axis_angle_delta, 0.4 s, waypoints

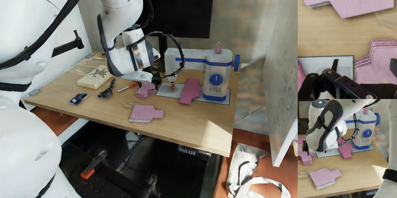R 634 177 74, 24 3 -97, -18 98 -1, 88. Camera -14 -303 610, 64 48 -60, 53 -84 -11

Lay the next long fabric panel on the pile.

position: 3.5 -16.1 -2.2; rotation: 0.44 -0.23 0.87 2.2
